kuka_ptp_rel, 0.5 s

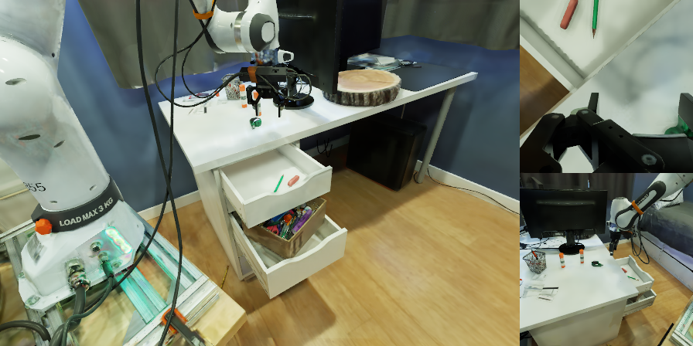R joints -11 28 18 -115 -13 142 -12, 601 67 85, 1 2 -100, -47 89 2, 76. Camera -26 -501 438, 57 58 -58, 67 -74 -9

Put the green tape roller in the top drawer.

PTP_REL {A1 7.08, A2 7.84, A3 1.67, A4 11.64, A5 -3.01, A6 -4.53, A7 -3.18}
GRIP(75.6)
